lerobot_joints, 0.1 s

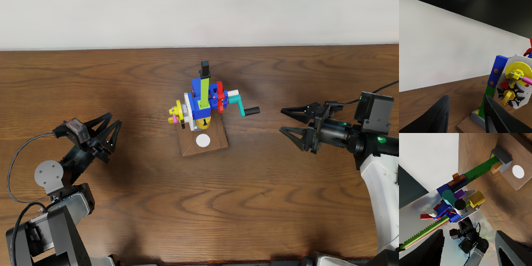R joints -12 82 63 -35 -63 66, 351 -175 257, 46 81 -38, -55 -8 -83, 49. L joints 23 92 26 80 62 -24, 367 245 244, 77 -63 11, -64 -75 19, 32. Camera 50 42 932, 38 -1 -93, -3 -100 0
{"right_j1.pos": -12.5, "right_j2.pos": 82.3, "right_j3.pos": 63.1, "right_j4.pos": -34.6, "right_j5.pos": -62.8, "right_j6.pos": 65.6, "right_grip.pos": 54, "left_j1.pos": 22.5, "left_j2.pos": 92.3, "left_j3.pos": 26.1, "left_j4.pos": 80.1, "left_j5.pos": 61.7, "left_j6.pos": -23.9, "left_grip.pos": 36}

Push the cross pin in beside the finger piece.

{"right_j1.pos": -12.9, "right_j2.pos": 81.2, "right_j3.pos": 65.5, "right_j4.pos": -36.0, "right_j5.pos": -64.9, "right_j6.pos": 62.5, "right_grip.pos": 55, "left_j1.pos": 22.5, "left_j2.pos": 92.3, "left_j3.pos": 26.1, "left_j4.pos": 80.1, "left_j5.pos": 61.7, "left_j6.pos": -23.9, "left_grip.pos": 36}
